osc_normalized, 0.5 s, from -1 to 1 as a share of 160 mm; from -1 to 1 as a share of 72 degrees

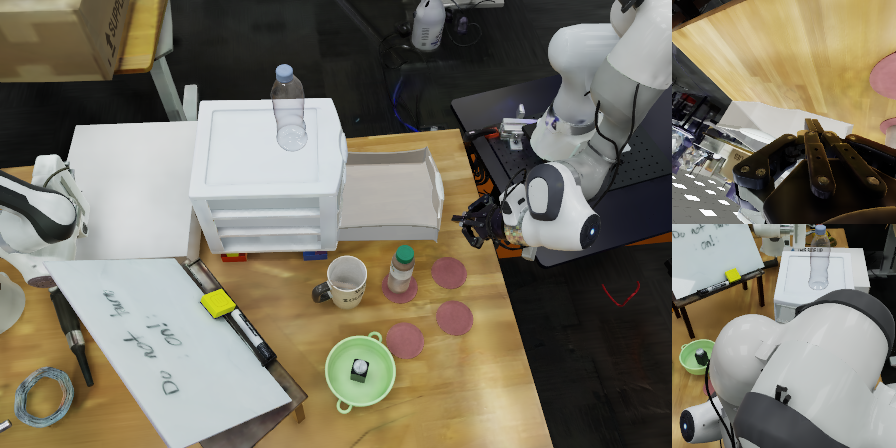R 382 159 112, 37 -64 -67, 55 73 -40, 1. Camera 888 728 1255, -16 -49 -86, -95 32 0

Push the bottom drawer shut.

[-0.130, -0.235, -0.019, -0.046, 0.029, 0.073, 1.00]
